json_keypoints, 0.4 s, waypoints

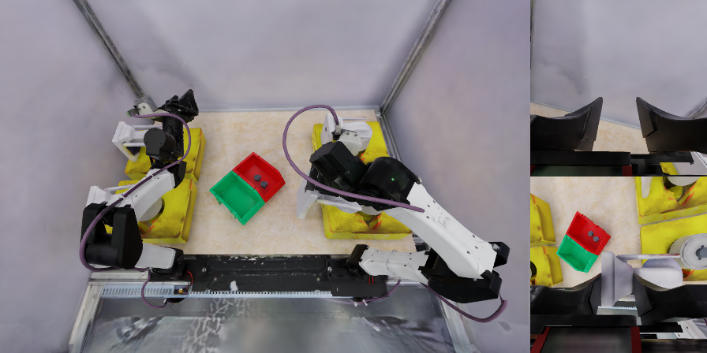R 192 -157 292, 68 9 -73, -11 -97 -22, 55. L 461 253 367, 91 6 40, -15 -87 47, 63. Camera -111 -23 857, 49 3 -87, 0 -100 -3
{"right": {"points": [110.8, -167.2, 379.5, 196.1, -120.3, 299.8, 187.8, -193.5, 283.6]}, "left": {"points": [351.2, 246.2, 319.1, 454.7, 217.1, 386.7, 467.0, 289.5, 348.0]}}

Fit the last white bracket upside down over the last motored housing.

{"right": {"points": [103.3, -181.2, 336.0, 195.9, -176.6, 257.8, 191.3, -211.5, 258.3]}, "left": {"points": [350.8, 246.9, 331.9, 448.7, 217.3, 407.2, 465.6, 288.4, 367.0]}}
